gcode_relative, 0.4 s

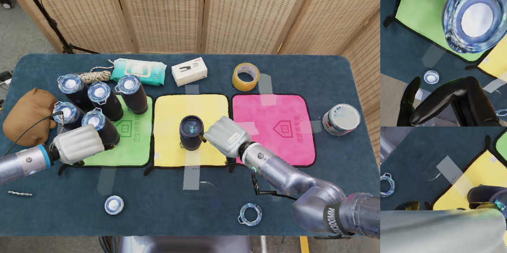R 410 -89 196, -19 15 -97, 69 72 -3, 77, tips -11 84 131, -20 147 143, -27 81 91, -40 84 74, -56 80 64. L 397 261 168, -20 -12 -97, 53 -85 -1, 79, tips 21 79 134, 33 144 144, 34 79 85, 49 83 74, 61 81 59. Camera 229 -18 865, 35 1 -94, 3 -100 0

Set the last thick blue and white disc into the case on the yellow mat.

T1 G91 G1 X-28.3 Y-23.8 Z-25.2 A1.2 B1.7 C3.6 S84.4
T2 G91 G1 X-33.7 Y-5.7 Z-30.7 A-1.1 B1.7 C-1.5 S78.4
